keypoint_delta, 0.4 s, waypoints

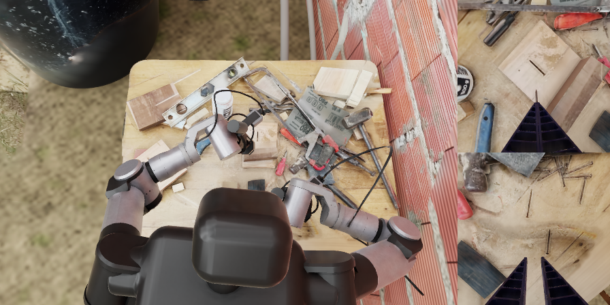R 227 1224 200, 19 97 17, 68 0 -73, 20. L 73 1223 432, 34 89 31, 68 0 -74, 2. Camera 1302, 1 95 30, 100 -1 0

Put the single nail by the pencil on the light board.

R509514480502499502503500492 L516518517494499509499499501
